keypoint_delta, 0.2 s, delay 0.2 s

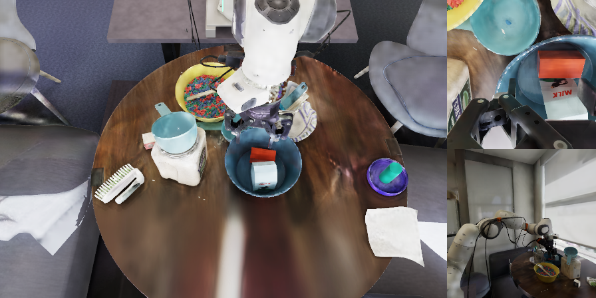R 69 715 378, -4 99 -16, 98 1 -18, 70. Camera 798, 0 89 45, 100 0 0

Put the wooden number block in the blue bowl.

R446454545507501504498499507
